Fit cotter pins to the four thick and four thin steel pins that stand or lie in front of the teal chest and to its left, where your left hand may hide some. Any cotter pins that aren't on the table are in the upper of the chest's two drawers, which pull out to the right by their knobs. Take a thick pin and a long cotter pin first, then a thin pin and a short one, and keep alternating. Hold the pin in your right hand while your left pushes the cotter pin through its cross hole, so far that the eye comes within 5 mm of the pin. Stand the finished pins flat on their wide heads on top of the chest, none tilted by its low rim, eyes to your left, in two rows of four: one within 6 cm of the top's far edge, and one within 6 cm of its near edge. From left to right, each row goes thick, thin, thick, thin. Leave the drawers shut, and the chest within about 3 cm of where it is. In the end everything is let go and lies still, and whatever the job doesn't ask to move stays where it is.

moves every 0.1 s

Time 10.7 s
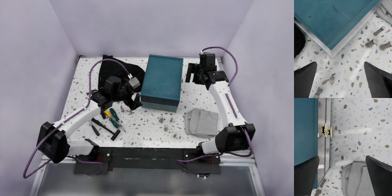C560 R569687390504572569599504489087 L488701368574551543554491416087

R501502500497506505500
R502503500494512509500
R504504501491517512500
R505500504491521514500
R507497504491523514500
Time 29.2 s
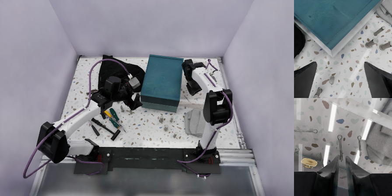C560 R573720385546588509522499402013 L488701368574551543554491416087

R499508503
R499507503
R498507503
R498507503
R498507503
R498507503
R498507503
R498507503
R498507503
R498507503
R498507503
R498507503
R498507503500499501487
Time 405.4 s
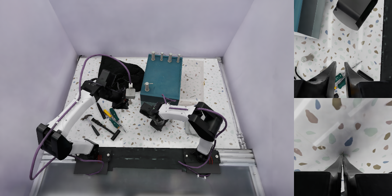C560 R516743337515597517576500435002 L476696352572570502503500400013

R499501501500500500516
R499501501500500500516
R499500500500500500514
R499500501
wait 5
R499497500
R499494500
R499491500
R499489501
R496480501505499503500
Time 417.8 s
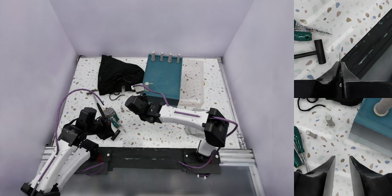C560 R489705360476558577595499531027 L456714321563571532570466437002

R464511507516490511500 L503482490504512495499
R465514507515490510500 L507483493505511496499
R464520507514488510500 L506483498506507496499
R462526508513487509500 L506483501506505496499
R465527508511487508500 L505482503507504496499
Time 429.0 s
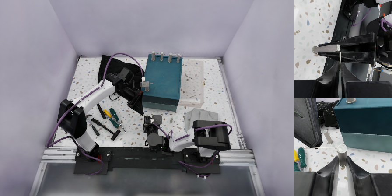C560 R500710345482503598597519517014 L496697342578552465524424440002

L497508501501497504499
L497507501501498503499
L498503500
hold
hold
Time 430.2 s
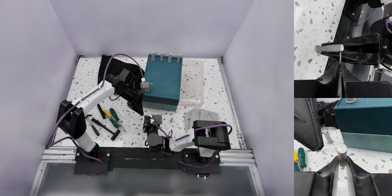C560 R500710345482503598597519517014 L496699342577555467527425439002

L504501501
L502501502
L502501503
L501501503
L502502503
L501502503
L501502502
L501502502
L501501502
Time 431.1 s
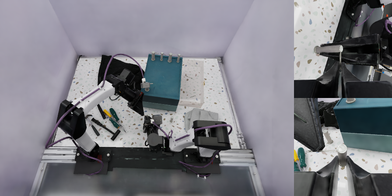C560 R500710345482503598597519517014 L496699342577555467527425439002

L501501502
L501501502
L501500502
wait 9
L501499502
L501499502
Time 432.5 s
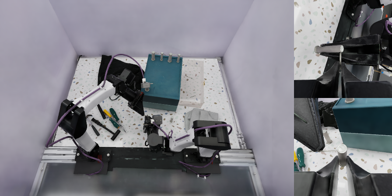C560 R501710345483503598597519517014 L497699343577554467528425440002

L501499502
R498499499
R498499499
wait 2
L501500500
L503500500
L503500500
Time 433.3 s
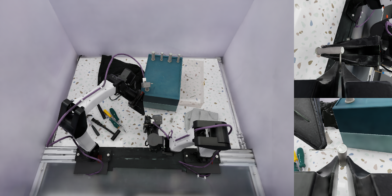C560 R501710345482503598597519517014 L497699343577555467527425439002

L502500500
hold
hold
hold
L503501500
L506501500
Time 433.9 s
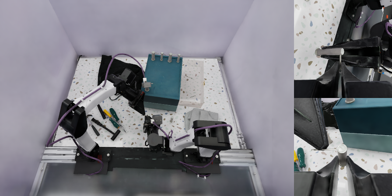C560 R501710345482503598597519517014 L498699343577555467527425440002

L509502501
L510502501
L507502501
L503501500
hold
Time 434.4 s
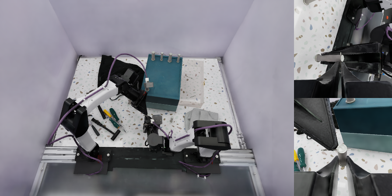C560 R500710345482503598597519517014 L501700344577555467527425439002

hold
hold
L500501499500500500518
L500501500500500500518
L500500499500500500516
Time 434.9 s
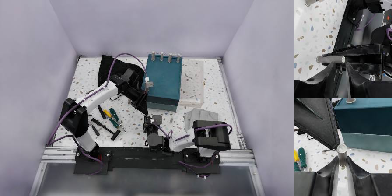C560 R500709345482503598597520517014 L501700344577555468527426439018

L499500497
L499500497
L499500497
L499500497
L493500495
L489500494
L486500493
L485500491
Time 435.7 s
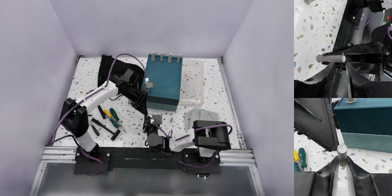C560 R500709345482503598596520517014 L500700343577555468528426439019

L484499491
L484498492
L484497492
L485497492500500499500
L488498493
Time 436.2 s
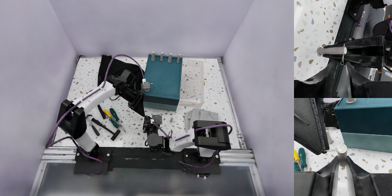C560 R500709345482503598596520517014 L496700342577556468529426439019

L491498493
L493498494
L494498495
L494498495
L494498495
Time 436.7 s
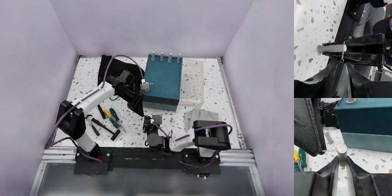C560 R500709345482503598596520517014 L495700342576556468529426439019

L495498496
L497498497
L499498498
hold
hold
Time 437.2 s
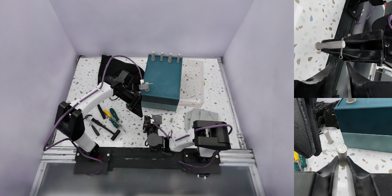C560 R500709345482503598596520517014 L494700341577555468528426439019

hold
hold
hold
L500500500499500500481
L500500500499500500481
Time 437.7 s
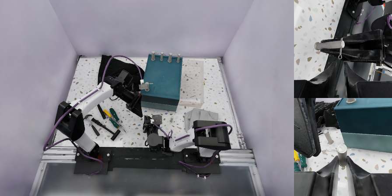C560 R500709345482503598596520517014 L494699341577555468528425439006

L501500500500500500489
L501501501
L505501500
L509502500
L513502501
L515503503
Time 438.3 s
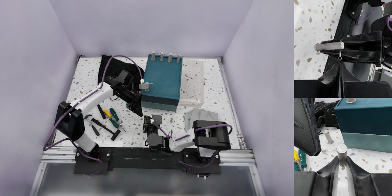C560 R500709345482503598596520517014 L495699341578554468527425439000

L517504503
L517505504
L517506506
L518506507
L515505507
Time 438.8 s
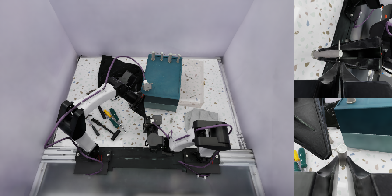C560 R500709345482503598596520517014 L499700340577554466527424440000

L512503507
L509501508
L508501508
L504501507
L500500507
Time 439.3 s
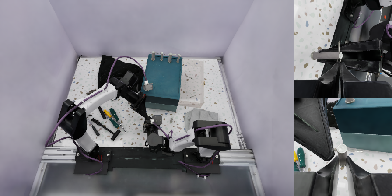C560 R501710345482503598597519517014 L500701340577554466528424442000

L496498506503500500500
L493498506503499500500
L491497504503500500500
L489497503
L489496502
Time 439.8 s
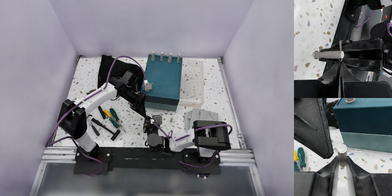C560 R500710345482503598597519517014 L499701341577554467528424441000

L491496501
L493495500
L494495500
L495495500
L495495500
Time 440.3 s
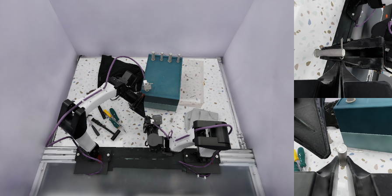C560 R500710345482503598597519517014 L498701341577554466528424441000

L495495500
L496495500
L497495500
L499497500
hold
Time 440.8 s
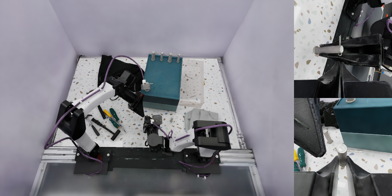C560 R500710345482503598597519517014 L497700341577554467527425440000

hold
hold
R505491511498503500490 L491495501
R511483522496505501490 L481489500
R510483521496505501490 L482490500
R516475534494507498490 L479480500
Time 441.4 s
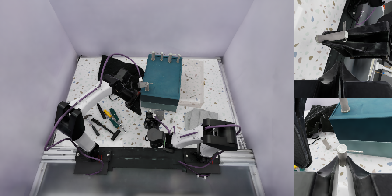C560 R503704350486505599597522513014 L492697343578555469528426439000

R519477541491508491490 L478472499
R520478547490508488490 L479471500
R519480545490507489490 L482477498497501500500
R516489537489504489490 L486486492494502501500
R511499525490502489490 L491493490493502501500
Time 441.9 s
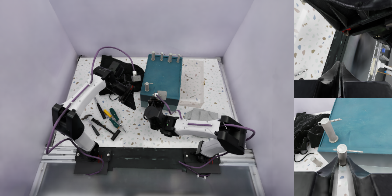C560 R509693367498514599599517500014 L486687345578556472528429436000

R510499528491503491490 L493497494499503501514
R509500532491504491490 L495502496505504501513
R510500537492505491490 L495504498509505501512
R509509535493505491490 L491505502515505501500
R508518529495504490490 L487505505520506501500
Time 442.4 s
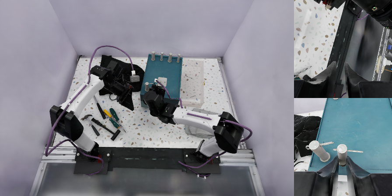C560 R513692379506522597599510492014 L483686345576559474525435428013

R504517518497502491490 L484507509523507501500
R502510511498501494490 L482512512524507502500
R500499507 L484517514524508502500
R500495506 L485521515523509503500
R501494506 L489523513524510503500
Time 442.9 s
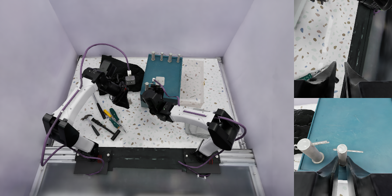C560 R514697381507526596600503492014 L477687348575565486518459410013

R501494506 L491524512523510502500
R501495505 L494521508517507502500
R500497503 L497519508516506502500
L499518508514505502500
L499520506514506502500
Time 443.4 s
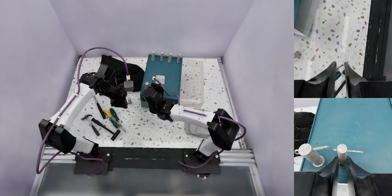C560 R514696383508525597600503491014 L475691351574567495511481403013

L500518505511505502500
L503517504513506502500
L506517503516507503500
L507515502513506503500
L505512503509504502500
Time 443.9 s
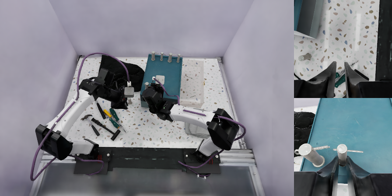C560 R514696383508525597600503491014 L475693351573569501504498400013

L504510505504502502500
L502512503
L502513501
L503513500
L503512500
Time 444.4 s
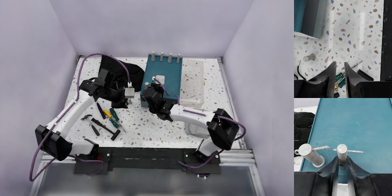C560 R514696383508525597600503491014 L475695352572569503503501400013

L502509500
L501505501
hold
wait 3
R499503500500500499490
R498506499500500498490
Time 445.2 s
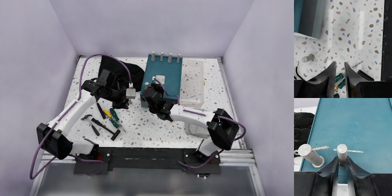C560 R514696383508524597600503491014 L476696352571570502503500400013

R498510499500500497490
R498512499500499496490
R498512498500499496490
R499512497500499497490
R500513496499499497490
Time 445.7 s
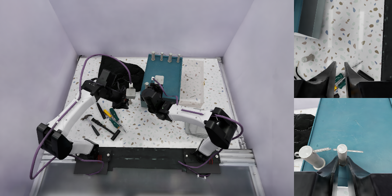C560 R513696384509523597599503490014 L476696352571570502503500400013

R501513495498499497490
R502514495498499496490
R502514494498499496490
R502514495498499496515
R502514494498498496515
R502513495498499496514
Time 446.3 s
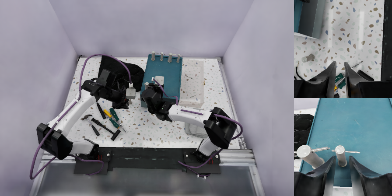C560 R514698384510523597599502489027 L476696352571570502503500400013

R502510497498499497500
R500505498
R499503498
R499503498
R500503499
R500503499
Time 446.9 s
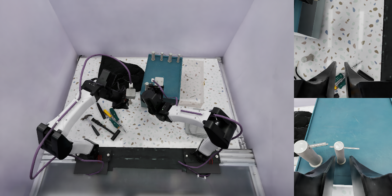C560 R514699383510523597599501490027 L476696352571570502503500400013

R500502497
R500500495
R499499492
R500498491
R505495481500499501500
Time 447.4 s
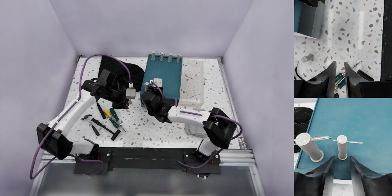C560 R513700381508524597600498492027 L476696352571570502503500400013

R510492472501498502500
R519481468501494501500
R526473470501491500500
R533464485499486497500
R535460496497481493500
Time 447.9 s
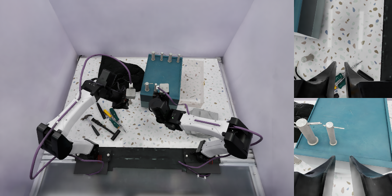C560 R520693371499523597600498502027 L476696352571570502503500400013

R538469508494479490485
R538482514492478487485
R524494511491479488489
R519500512490478489500
R517498513490477491500
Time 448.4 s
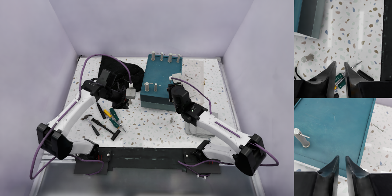C560 R537690377487536592597486519013 L476696352571570502503500400013

R520491516492480494500
R521488518493480495500
R518490519493479495500
R518495521493479494500
R518499524492479494500
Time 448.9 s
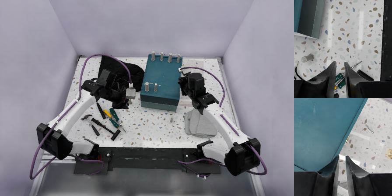C560 R551692385479550584592482534013 L476696352571570502503500400013

R517500525492478494500
R515497525494479495500
R513498528494479495500
R511499530494478495500
R509498529495480496500
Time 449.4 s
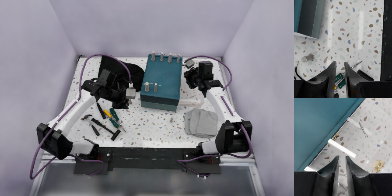C560 R561698397470564571583480553013 L476696352571570502503500400013

R507501531495480497500
R504503532494479497500
R501501530495481498500
R499504532495481499500
R497508530494481499500
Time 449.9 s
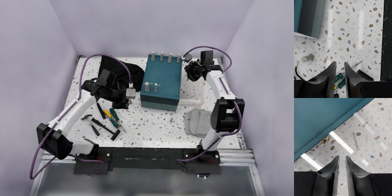C560 R564704410462574556569483570013 L476696352571570502503500400013

R496505529494482500500
R497509525495484500500
R498509517495486500500
R499507513496488501500
R499503513497490501500
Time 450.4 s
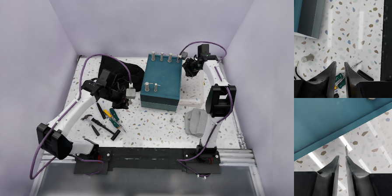C560 R564712420458580543556486581013 L476696352571570502503500400013

R499499509499492502500
R498498505499494503500
R498497503500496504500
R498496504501497504500
R497497506502497504500
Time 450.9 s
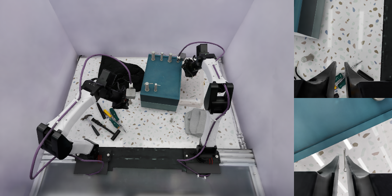C560 R564716422458582538552488585013 L476696352571570502503500400013

R497497506502497504500
R497498507502497504500
R497497507502498504500
R497494507502498504500
R497491507503499505500
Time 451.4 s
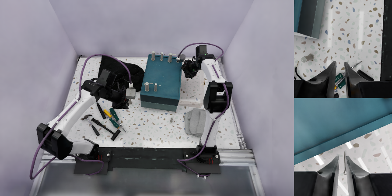C560 R564719422458583536550488586013 L476696352571570502503500400013

R497490507503499505500
R497489506503499505500
R497489506503499505500
R497489506503499505500
R498490506503499504500
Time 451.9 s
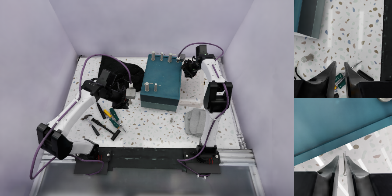C560 R563718422456582537550489586013 L476696352571570502503500400013

R499492505503500503500
R500495503
R500498501
hold
hold
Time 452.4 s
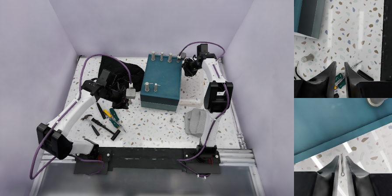C560 R563717424454580538550488586013 L476696352571570502503500400013

hold
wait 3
R502502497499499500500
R504505496
R504507496499498500500
R503510496
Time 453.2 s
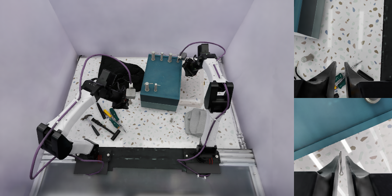C560 R564717424454580539550488586013 L476696352571570502503500400013

R504513495
R505516493
R504513494
R503507496
R503508496
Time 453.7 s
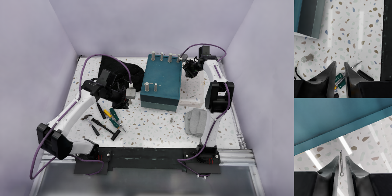C560 R565719423452579538549488586013 L476696352571570502503500400013

R503508495499499497500
R503508495498499497500
R503508495498499497500
R503508495498499497500
R503508495498500498500
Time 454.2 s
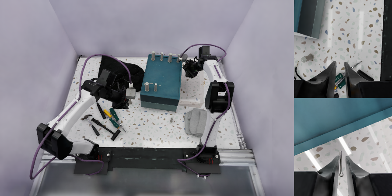C560 R565719423452579539549487586013 L476696352571570502503500400013

R503508495498500498500
R503508495498500498500
R503508495497500498500
R503508495497500498500
R503508495497500498487
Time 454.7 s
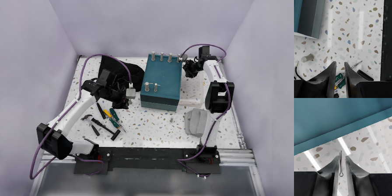C560 R565719423452578539548487587010 L476696352571570502503500400013

R503507495497501498487
R503507495497501498494
R503507495497501498500
R503507495497501498500
R502507495497501499500
R499501496497501499497
R496496497497500499497
R497483492496502499497
R498470486494503500497
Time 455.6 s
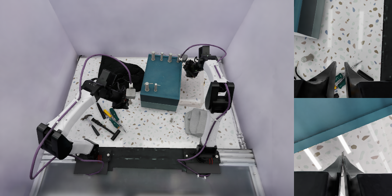C560 R566719422453580537548488587004 L476696352571570502503500400013

R492455473495507503497
R487440463497510506497
R482433449500515507497
R485442460502512506497
R482445458504514507497
